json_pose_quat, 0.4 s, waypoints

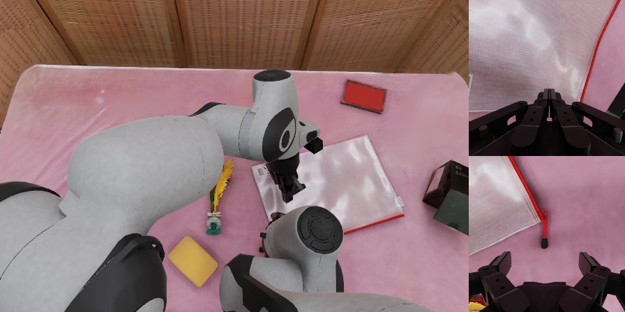R 329 -84 63, 2 14 -99, -99 16 0, 85. L 458 -131 69, -45 -21 -87, -69 -54 49, 1. Camera 235 -10 874, 37 1 -93, 5 -100 0
{"right": {"position": [0.329, -0.084, 0.063], "rotation": [0.055, -0.648, 0.758, 0.046], "gripper": 0.085}, "left": {"position": [0.458, -0.131, 0.069], "rotation": [0.202, 0.861, -0.438, -0.161], "gripper": 0.001}}

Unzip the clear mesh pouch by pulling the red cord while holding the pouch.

{"right": {"position": [0.330, -0.082, 0.046], "rotation": [0.054, -0.647, 0.759, 0.047], "gripper": 0.041}, "left": {"position": [0.459, -0.127, 0.054], "rotation": [0.202, 0.861, -0.438, -0.162], "gripper": 0.000}}
